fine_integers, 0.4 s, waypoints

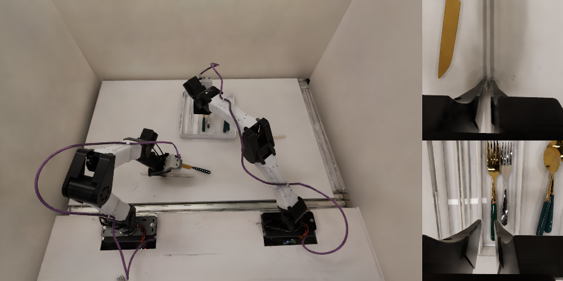R 489 22 105, 63 0 -78, -5 -100 -4, 20. L 217 188 18, -6 -52 -85, -100 8 2, 5. Camera -186 10 954, 52 -2 -86, -3 -100 1
48949,2231,10490,-29413,961,-10428,2043,21658,18793,1752,18205,-19658,4965,516

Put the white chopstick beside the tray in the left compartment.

48147,806,10878,-29709,153,-9955,3636,22319,18781,7361,18279,-19784,5176,0
